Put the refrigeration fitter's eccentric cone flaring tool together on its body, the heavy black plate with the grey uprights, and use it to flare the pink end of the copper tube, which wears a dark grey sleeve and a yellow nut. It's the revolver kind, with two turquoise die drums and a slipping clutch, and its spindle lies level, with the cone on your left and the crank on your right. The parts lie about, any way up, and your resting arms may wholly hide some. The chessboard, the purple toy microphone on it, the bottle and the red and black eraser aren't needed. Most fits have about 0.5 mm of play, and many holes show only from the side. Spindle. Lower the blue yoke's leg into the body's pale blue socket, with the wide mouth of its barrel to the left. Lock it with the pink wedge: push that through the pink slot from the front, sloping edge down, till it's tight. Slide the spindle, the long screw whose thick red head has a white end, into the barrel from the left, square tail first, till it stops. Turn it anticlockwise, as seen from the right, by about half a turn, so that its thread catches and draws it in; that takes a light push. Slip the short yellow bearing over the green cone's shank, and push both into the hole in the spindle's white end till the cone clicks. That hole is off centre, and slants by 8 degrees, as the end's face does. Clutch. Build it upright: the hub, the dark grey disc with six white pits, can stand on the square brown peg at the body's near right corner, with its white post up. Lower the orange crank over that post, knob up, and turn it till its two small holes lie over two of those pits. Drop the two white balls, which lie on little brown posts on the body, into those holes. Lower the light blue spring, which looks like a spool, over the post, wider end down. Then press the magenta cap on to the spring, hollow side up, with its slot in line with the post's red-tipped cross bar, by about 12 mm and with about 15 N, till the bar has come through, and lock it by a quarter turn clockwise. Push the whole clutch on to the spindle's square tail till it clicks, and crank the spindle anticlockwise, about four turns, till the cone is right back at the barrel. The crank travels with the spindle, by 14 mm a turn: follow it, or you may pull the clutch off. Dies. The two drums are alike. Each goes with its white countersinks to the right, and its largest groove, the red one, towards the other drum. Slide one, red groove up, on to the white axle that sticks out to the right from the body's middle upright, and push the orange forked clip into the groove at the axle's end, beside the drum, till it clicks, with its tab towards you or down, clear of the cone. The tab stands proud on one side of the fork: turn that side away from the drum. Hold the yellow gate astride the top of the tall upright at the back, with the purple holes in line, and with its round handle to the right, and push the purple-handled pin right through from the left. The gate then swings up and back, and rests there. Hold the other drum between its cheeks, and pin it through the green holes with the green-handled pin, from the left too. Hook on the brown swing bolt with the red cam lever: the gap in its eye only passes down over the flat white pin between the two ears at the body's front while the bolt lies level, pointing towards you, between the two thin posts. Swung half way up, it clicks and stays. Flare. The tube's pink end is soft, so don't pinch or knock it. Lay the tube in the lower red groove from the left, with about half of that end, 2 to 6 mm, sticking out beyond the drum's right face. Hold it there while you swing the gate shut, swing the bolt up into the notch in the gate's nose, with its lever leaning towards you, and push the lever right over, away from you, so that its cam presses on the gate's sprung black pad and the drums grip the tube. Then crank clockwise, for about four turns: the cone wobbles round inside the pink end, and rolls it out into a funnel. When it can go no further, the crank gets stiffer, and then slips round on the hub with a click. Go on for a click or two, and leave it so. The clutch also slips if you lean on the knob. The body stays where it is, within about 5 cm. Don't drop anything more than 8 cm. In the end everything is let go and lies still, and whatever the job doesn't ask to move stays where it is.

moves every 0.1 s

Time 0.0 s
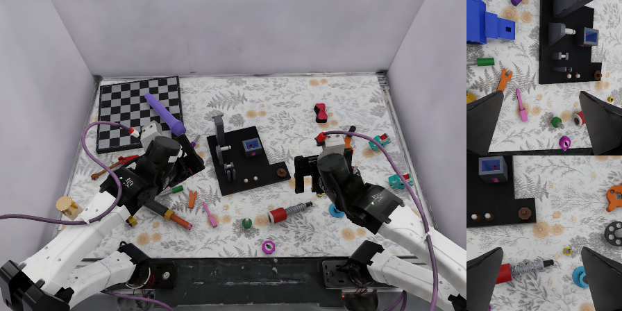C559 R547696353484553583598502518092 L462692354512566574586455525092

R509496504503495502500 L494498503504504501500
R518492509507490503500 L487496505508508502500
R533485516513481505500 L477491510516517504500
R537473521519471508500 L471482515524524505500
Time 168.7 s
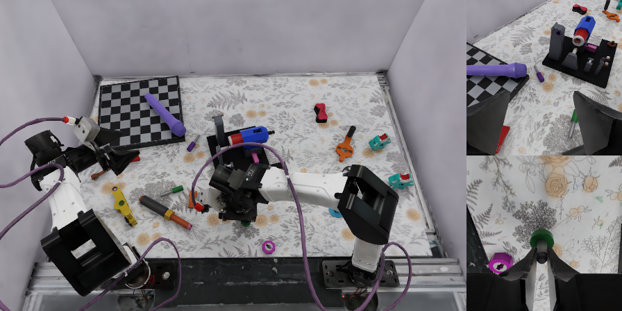C559 R500727329475597500501500600011 L425682369575510566566499425078

R504459497
R506459495
R509470494
R510479494
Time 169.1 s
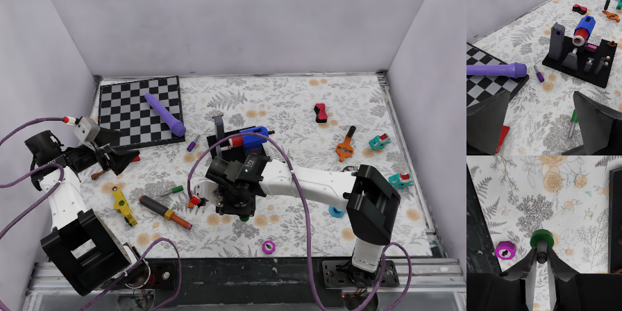C559 R499719330475597500501500600011 L425682369575510566566499425078

R509487495
R506489496
R504489496
R502490497
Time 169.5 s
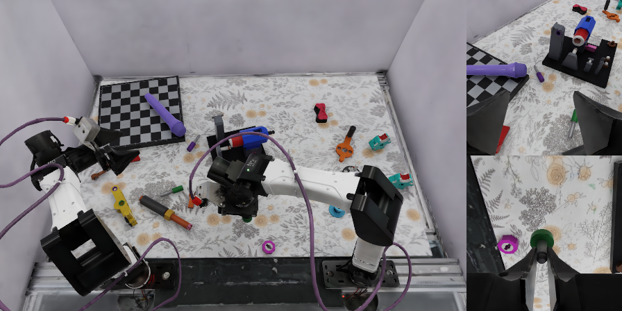C559 R501718329477597499501501600011 L425682369575510566566499425078

R501492498
R500497499
hold
R500503500
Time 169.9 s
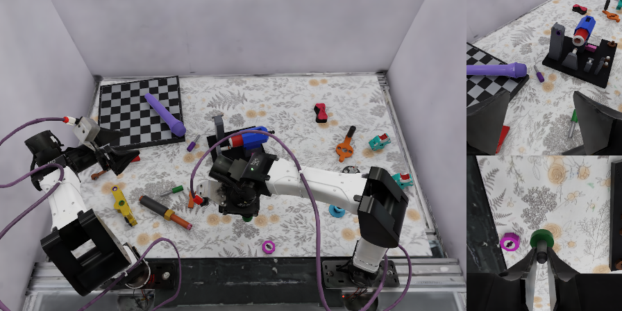C559 R501715328474597499501501600011 L425682369575510566566499425078

R500503501
R500503501
R500503501
R500503500
R500503500
R500503500
R500502500
R500498507499502505490 L511500499501504501500
R500493513498505510490 L522500499501508503500
R500483524497511519490 L539500499502514506493
R500474532496515527490 L553500499503519509493
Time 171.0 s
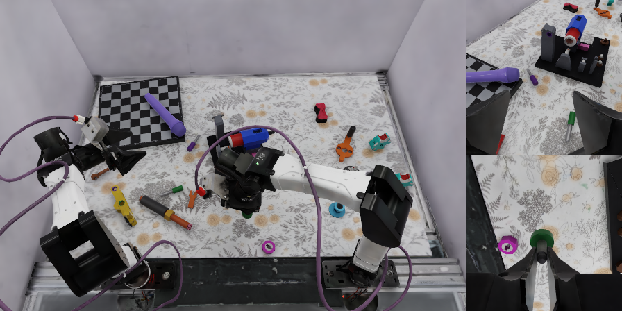C559 R502714332467594498507504600011 L433683368580511558559501419074

R498464536496517534490 L560498499504521511488
R493459537496518539490 L562495500505522512493
R490460536495518540490 L561495501506522513488
R488460535494518541490 L561496502506522513492
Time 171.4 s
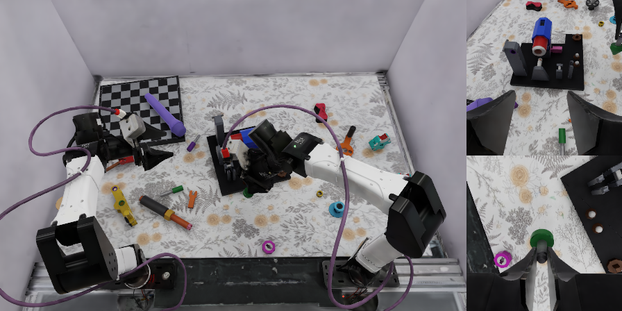C559 R504706343442581505523511597011 L452683367591517538537509408063

R487459536494517541490 L561498503505521513493
R487456537495517542490 L561498503505521513500
R487453537496517542490 L559498503505520513500
R487450537497516542490 L556497503506520513500
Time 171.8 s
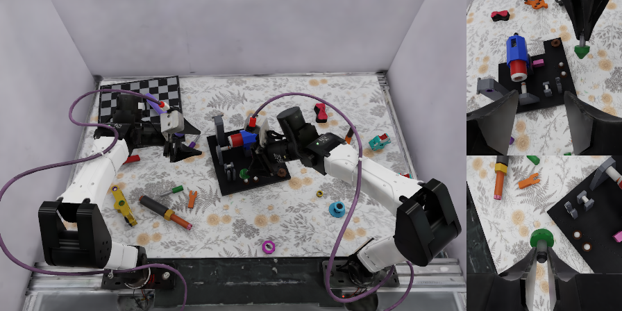C559 R503697356418555517538530587011 L475683368595528512507517402057

R488450534498515540490 L545498502505516511500
R490450533499514538490 L535498501504513510500
R492454527500511532490 L518499499503507507500
R494458522502509527490 L507498499502503504500
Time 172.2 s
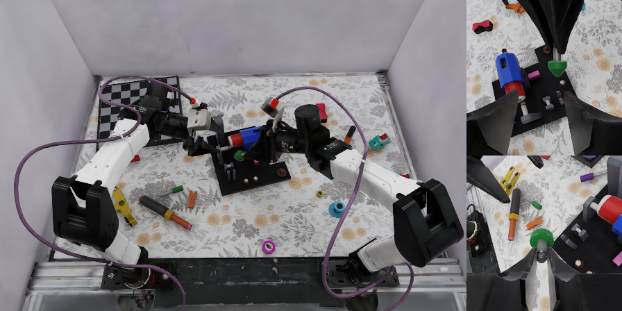C559 R502689365409530529540546579011 L487683368593536499491520402057

R495466514503505519490 L500497498
R497478508503503512490 L499495499
R499487504502501507490 L500494499
R500492503502501505490 L500494500
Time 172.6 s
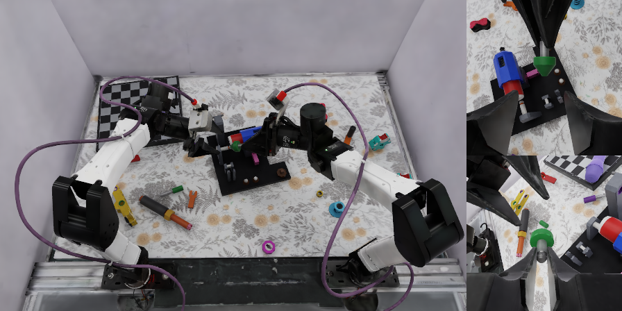C559 R500683367407520531537549579011 L486684368593537499491520402057

R501495503502501503490 L500494500
R501496503502501503490 L501494500
R501497503 L501496500
R501498502 L500497500
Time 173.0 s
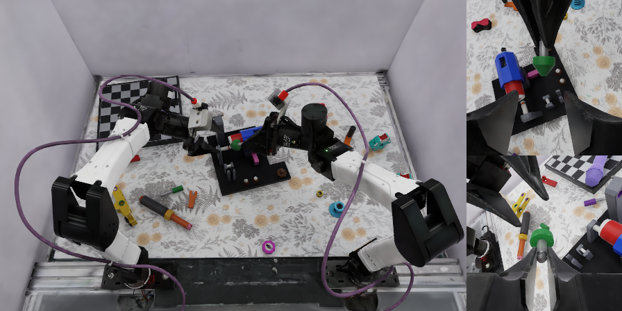C559 R501682367407517532537549579011 L486683368593537499491520403057

L501498499
L500498499
hold
hold
